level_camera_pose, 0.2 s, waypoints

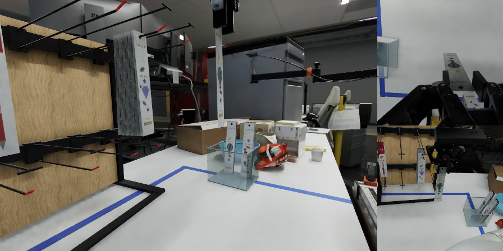R 63 -128 344, 3 100 0, -49 1 -87, 33. Camera 267, 0 13 99, 100 2 0
R516468336503600500451501413033

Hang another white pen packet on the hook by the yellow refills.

R508468333500600499451500413001
